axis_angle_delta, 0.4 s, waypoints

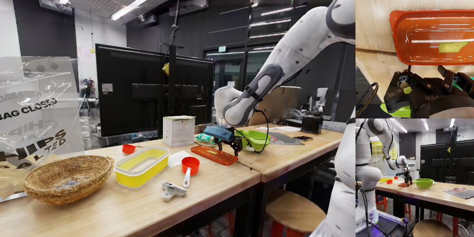R 468 -103 5, 4 -29 -96, 100 9 2, 88. Camera -25 579 323, 80 -58 -18, -58 -81 3

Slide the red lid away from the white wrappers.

position: -1.0 1.7 0.1; rotation: 0.00 0.24 -0.97 4.1; gripper: 8.8
